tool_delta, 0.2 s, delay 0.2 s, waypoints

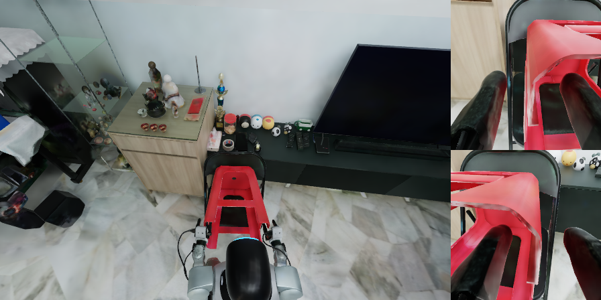R 238 1040 325, -16 19 97, 99 3 16, 48. L -105 1041 334, 10 20 98, 99 -3 -10, 47. Camera 1351, 0 78 62, 100 -1 0

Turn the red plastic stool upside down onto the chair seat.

R500498507499503500498 L500499505500504500499
